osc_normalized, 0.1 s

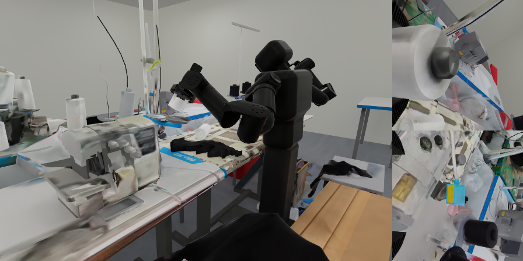R 268 -533 307, 68 42 -60, 53 -85 0, 94. L 408 318 287, 73 -61 -32, -68 -55 -49, 81. Camera -402 1165 421, 62 -74 -26, -76 -64 0

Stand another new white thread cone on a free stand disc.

[0.000, 0.000, 0.000, 0.000, 0.000, 0.000, -1.00, 0.040, 0.126, 0.041, -0.130, 0.042, 0.124, 0.15]
